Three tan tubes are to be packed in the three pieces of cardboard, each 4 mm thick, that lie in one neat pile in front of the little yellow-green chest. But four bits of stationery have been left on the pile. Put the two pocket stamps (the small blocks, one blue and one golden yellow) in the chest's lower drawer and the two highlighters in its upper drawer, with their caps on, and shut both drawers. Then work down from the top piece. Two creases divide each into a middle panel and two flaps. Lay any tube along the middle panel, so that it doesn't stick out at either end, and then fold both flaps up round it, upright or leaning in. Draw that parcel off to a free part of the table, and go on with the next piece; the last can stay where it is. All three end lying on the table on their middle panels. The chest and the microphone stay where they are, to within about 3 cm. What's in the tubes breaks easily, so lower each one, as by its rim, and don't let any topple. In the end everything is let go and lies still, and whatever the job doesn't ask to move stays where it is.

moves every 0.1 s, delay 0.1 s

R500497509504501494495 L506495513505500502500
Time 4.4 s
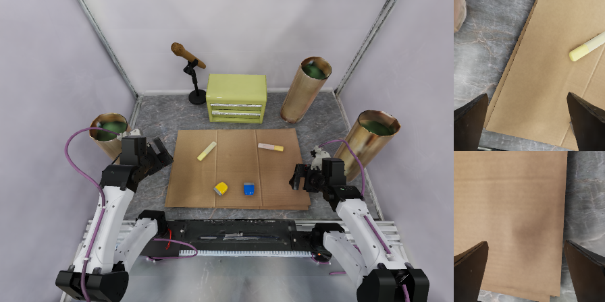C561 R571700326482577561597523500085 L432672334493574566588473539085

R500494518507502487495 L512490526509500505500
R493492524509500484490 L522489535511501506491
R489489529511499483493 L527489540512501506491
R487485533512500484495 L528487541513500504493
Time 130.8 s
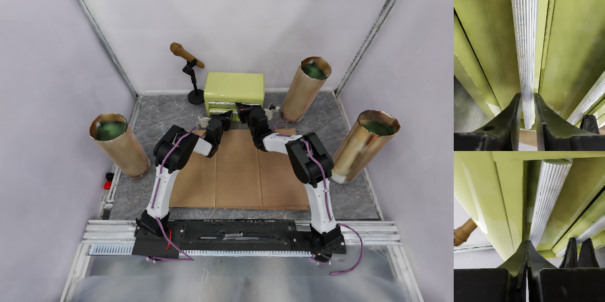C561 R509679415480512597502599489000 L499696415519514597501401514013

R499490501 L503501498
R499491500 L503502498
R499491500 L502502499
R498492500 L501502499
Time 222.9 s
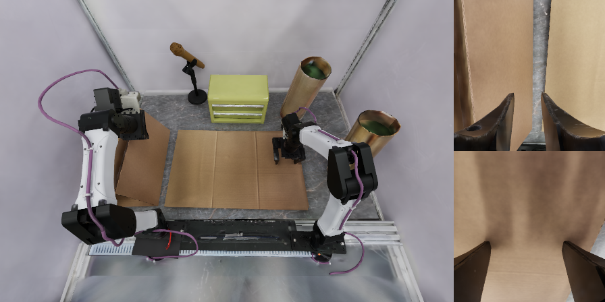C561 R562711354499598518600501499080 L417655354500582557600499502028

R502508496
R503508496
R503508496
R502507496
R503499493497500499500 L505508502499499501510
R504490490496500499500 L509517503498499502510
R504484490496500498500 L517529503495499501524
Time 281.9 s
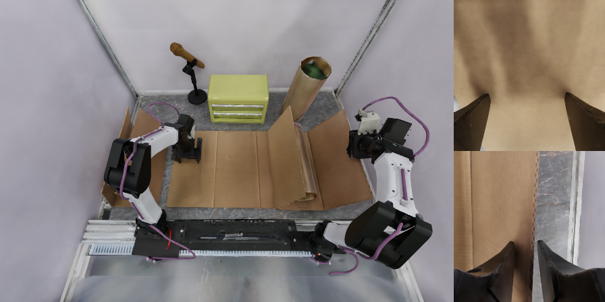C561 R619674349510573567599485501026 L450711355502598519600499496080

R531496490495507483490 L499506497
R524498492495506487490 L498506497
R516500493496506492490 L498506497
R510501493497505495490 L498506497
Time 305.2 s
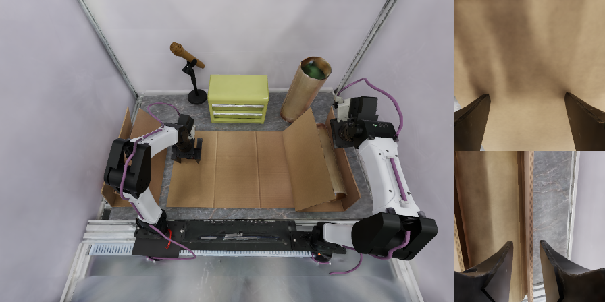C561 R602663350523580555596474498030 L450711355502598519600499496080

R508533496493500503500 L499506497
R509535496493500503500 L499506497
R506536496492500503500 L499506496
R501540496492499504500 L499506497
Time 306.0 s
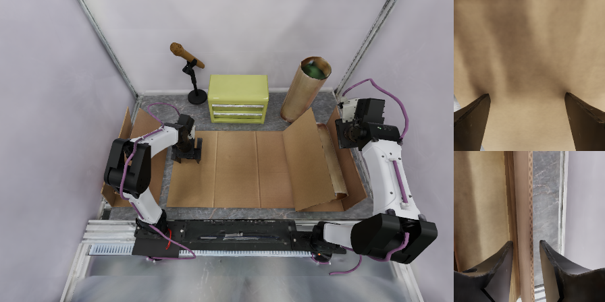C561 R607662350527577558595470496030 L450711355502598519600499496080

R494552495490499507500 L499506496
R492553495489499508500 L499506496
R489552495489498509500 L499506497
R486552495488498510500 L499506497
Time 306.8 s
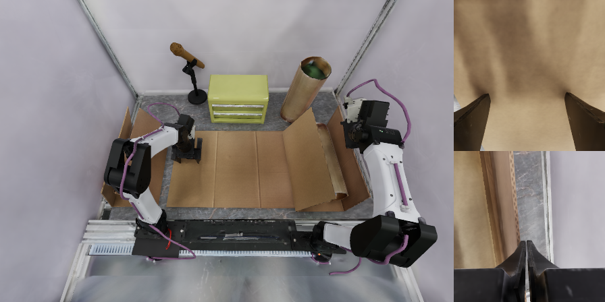C561 R612661350534574559593464492003 L450711355502598519600499496080

R476557495487496515500 L499506497
R476557495487496515500 L499506497
R476557495487496515498 L499506496
R476557495487496515498 L499506497
R476557495487496515498 L498506497
R476557495487496515498 L498506497
R476557495487496515498 L499506497
R476557495487496515498 L499506496
R476557495486496515498 L499506496
R476557495487496515498 L499506497
R476557495487496515498 L499506497
R476557495486496515498 L499506496
R476557495486496515498 L499506497
R476557495487496515498 L498506497
R476557495487496515498 L498506497
R476557495486496515498 L499506497
R476557495486496515498 L499506497
R500500500500500500498 L499506496
L499506496
L499506496
R498504501 L499506496
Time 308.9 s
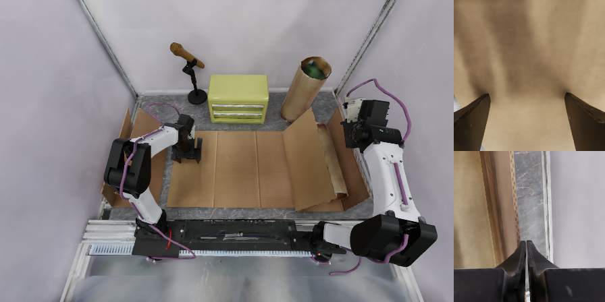C561 R612661350534574558593464492002 L450711355502598519600499496080

R498504501 L499506497
R499502501500500501514 L498506497
R499499501 L498506497
R499495501499500503506 L499506496
R499490499498500504495 L499506496
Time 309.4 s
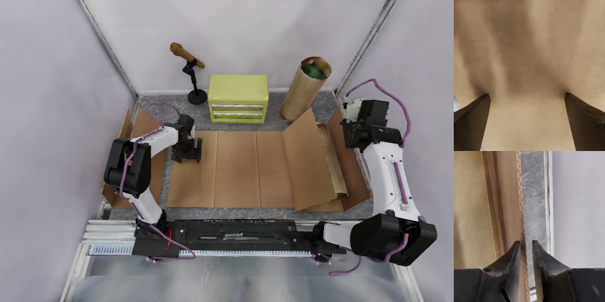C561 R612661350532575558593465493014 L450711355502598519600499496080

R498489499497499510507 L499506496
R498491497496499514512 L499506497
R499493493494499517522 L499506496
R497496491492499519513 L499506497
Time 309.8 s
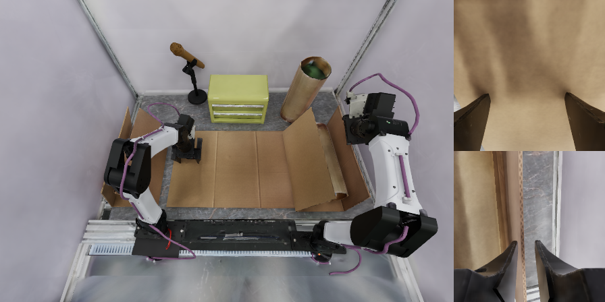C561 R612659352522580556597475497024 L450711355502598519600499496080

R494497490492498518516 L498506496
R493498490493498515507 L498506497
R493498490495498510505 L499506497
R495497491497499506500 L499506496
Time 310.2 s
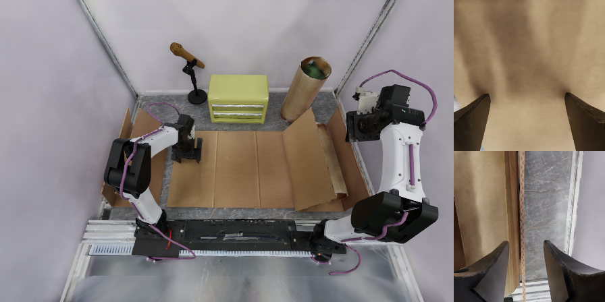C561 R611659351508586550600491499040 L450711355502598519600499496080

R498496493 L499506496
R500496495 L499506496
R502496496 L499506496
R503496497 L499506496
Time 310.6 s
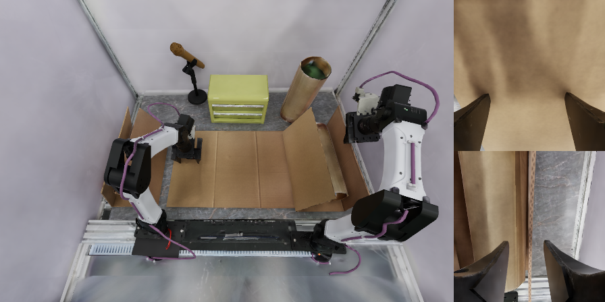C561 R609659350504587549600495501040 L450711355502598519600499496080

R503495497 L499506497
R503495498 L498506497
R502496499 L498506497
R501498499 L499506496
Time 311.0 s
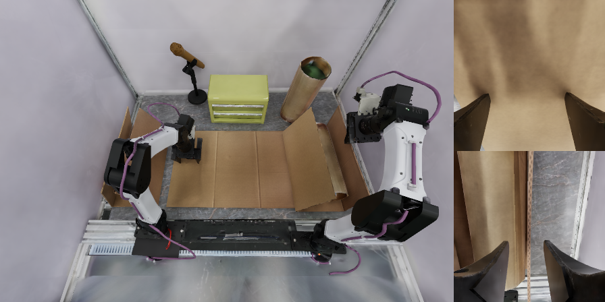C561 R610658350505587549600495500040 L450711355502598519600499496080

R501498499 L499506496
R501499499 L499506496
R501499499 L499506497
R501499499 L499506496
L499506496
L499506497
R501505499 L498506497
R502512499 L498506497
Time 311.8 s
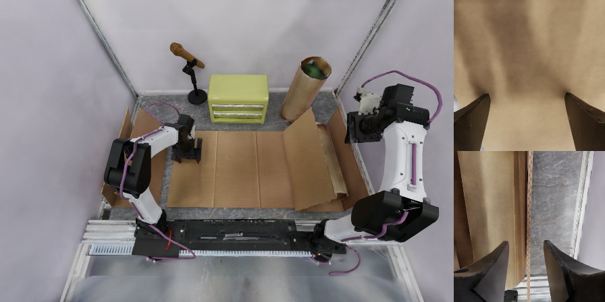C561 R610658350505587549600494500040 L450711355502598519600499496080

R503524500500500499495 L499506497
R504533501500500499495 L499506496
R504529503 L499506496
R506524505 L499506496
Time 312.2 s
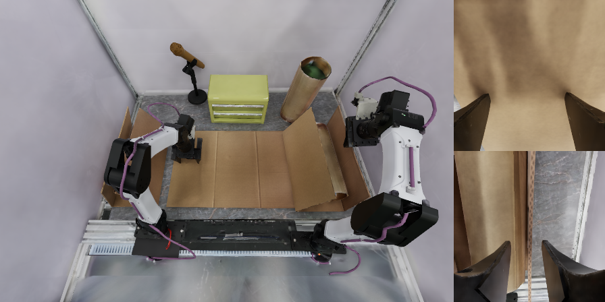C561 R610665348505588548600495500035 L450711355502598519600499496080

R507519506503501499500 L499506496
R506519505 L499506496
R504519504 L499506496
R503515504 L498506496
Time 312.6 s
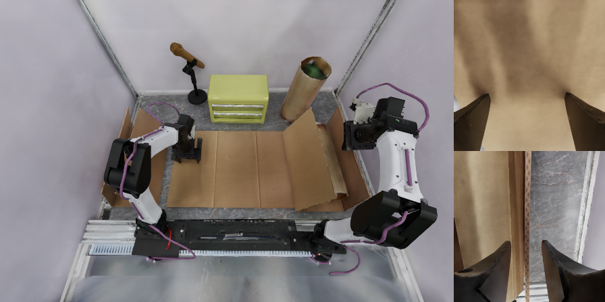C561 R611669348506587549600494499035 L450711355502598519600499496080

R502514504501500499495 L498506497
R502514503501500499495 L498506497
R502515502 L499506496
R502515501 L499506496
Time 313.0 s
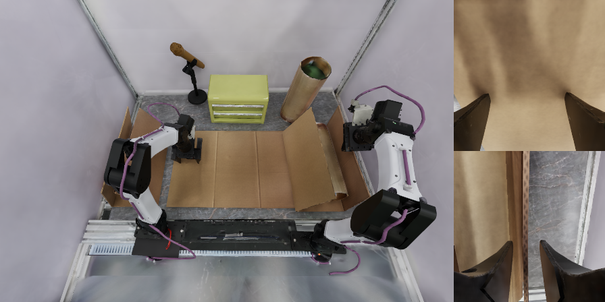C561 R611672349506586550600493499031 L450711355502598519600499496080

R502513501 L499506496
R502509501 L499506496
R501507501 L499506496
R500507501500500500469 L499506497
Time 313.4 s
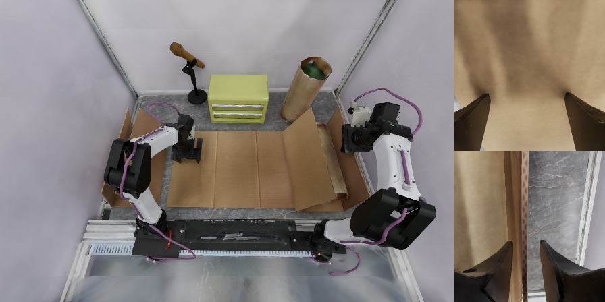C561 R612673349507586550600493499031 L450711355502598519600499496080

R500507500500500500469 L499506497
R500507500500500500481 L499506497
R501507500 L499506496
R501507500 L499506497
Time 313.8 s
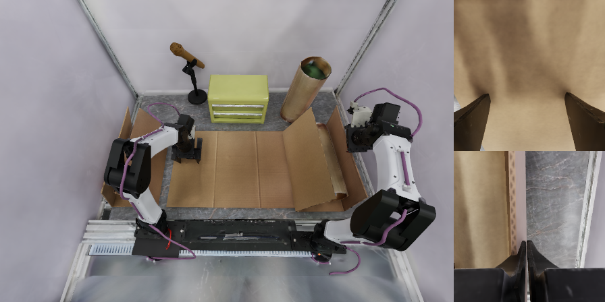C561 R612673349506585552600493499003 L450711355502598519600499496080

R501507500 L498506497
R501507500 L498506496
R501507500 L499506497
R501507500 L499506497
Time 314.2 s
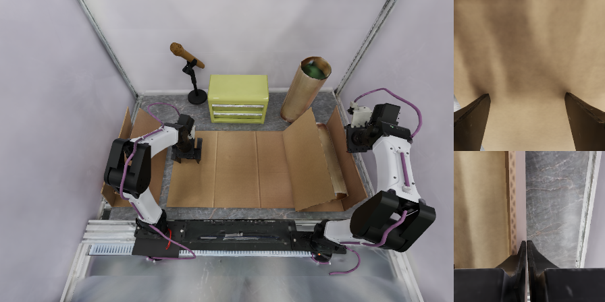C561 R612673349507585552600493499003 L450711355502598519600499496080

R501507500 L499506496
R501507500 L499506497
R501507500 L499506496
R501507500 L499506496
R501507500 L499506496
R501507500 L499506497
R501507500 L499506497
R501507500 L499506497
R501507500 L499506497
R501507500 L499506497
R501507500 L499506496
R501507500 L499506497
R501504500498500498498 L499506497
R500502500498500496498 L498506497
R506500500498500493498 L499506496
R512498500497501490498 L499506496
R521499500497501489498 L499506496
R529499500497502488498 L498506496
R536500500497502487498 L499506497
R541500501497501486498 L499506496
R547501501497501485498 L499506496
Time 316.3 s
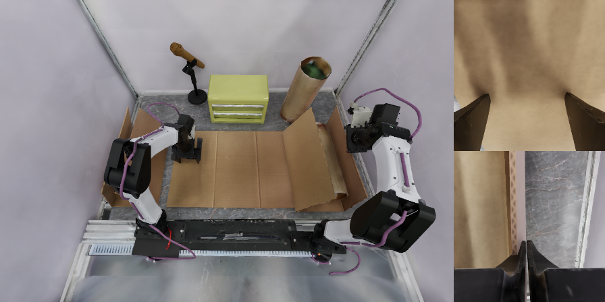C561 R612673349507585552600492499003 L450711355502598519600499496080

R551502501497501484498 L499506496
R555503502497501482498 L499506497
R557503502496501480497 L499506496
R556503502496501479497 L498506497
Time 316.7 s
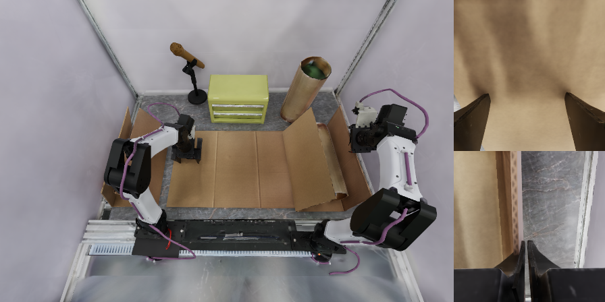C561 R615673349505584553600496498005 L450711355502598519600499496080

R557504502495501478496 L499506497
R557504502495501477496 L499506497
R555504502495501477495 L499506496
R553504502495501477494 L499506496
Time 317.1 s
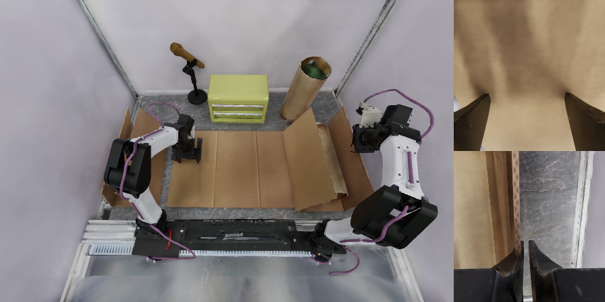C561 R618673349505584554600496497008 L450711355502598519600499496080

R550503502495500477493 L499506497
R550503502495500477493 L499506497
R549503502495500477493 L498506497
R547505502495500477493 L499506496
R544507502495501476493 L499506496
R541508502495501476493 L499506496
R540509502495501475493 L498506497
R540509502495501476493 L499506497
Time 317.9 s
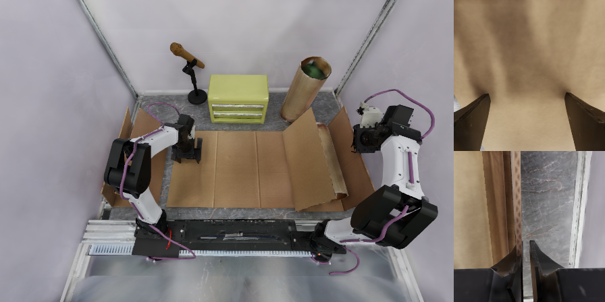C561 R618673349506584554600494498009 L450711355502598519600499496080

R540509502494501477492 L499506496
R541509502494502477492 L499506496
R541509502494502478492 L499506496
R541509502494502478492 L499506496
R541509502494502478492 L499506497
R541509502494502478492 L498506497
R541509502494502478492 L498506497
R541509502494502478492 L499506496
R541509502494502478492 L499506496
R541509502494502478492 L499506496
R541509502494502478492 L499506496
R541509502494502478492 L499506496
R500500500500500500492 L499506497
L498506496
L499506497
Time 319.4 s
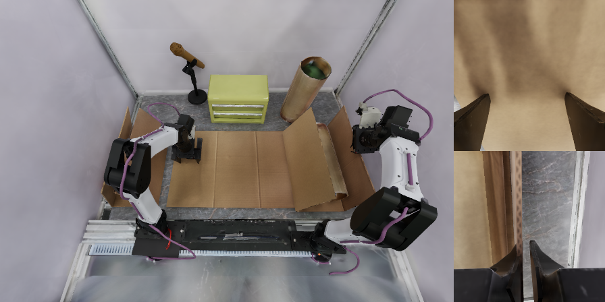C561 R617673349505583555600495498007 L450711355502598519600499496080

R505501500499500497494 L499506496
R508501500499500495500 L499506496
R509501500499500495500 L499506496
R509501500499500495500 L499506497
